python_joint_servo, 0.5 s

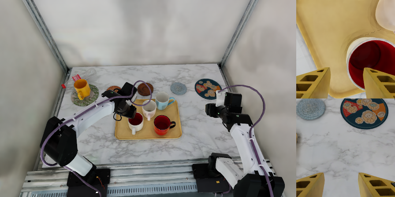R joints -8 51 41 -35 -5 -6, 276 -331 161, 69 -2 -72, -3 -100 0, 39. L joints -35 89 69 -51 -6 -13, 286 113 122, 31 -11 -95, -37 -93 -1, 36. Camera -166 36 897, 57 -4 -82, -5 -100 1
right.servo_j([-0.132, 0.898, 0.709, -0.610, -0.092, -0.097])
right.gripper.move(0.039)
left.servo_j([-0.617, 1.553, 1.199, -0.886, -0.106, -0.234])
left.gripper.move(0.036)

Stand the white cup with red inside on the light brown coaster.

right.gripper.move(0.038)
left.servo_j([-0.619, 1.615, 1.053, -0.675, -0.106, -0.234])
